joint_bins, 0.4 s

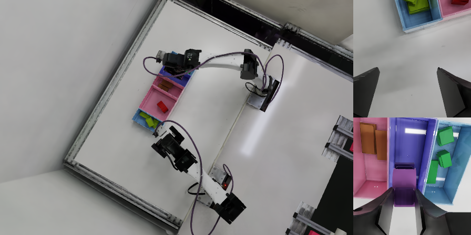R joints 22 126 118 -60 7 16, 456 -132 141, 39 2 -92, 8 -100 1, 31. L joints -17 78 54 -26 -1 0, 329 207 142, 61 -17 -78, -28 -96 -1, 88. Camera 276 203 1336, 6 -10 -99, -88 -48 0

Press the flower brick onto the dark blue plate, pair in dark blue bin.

127 130 110 146 127 127 56 128 128 128 128 128 128 255
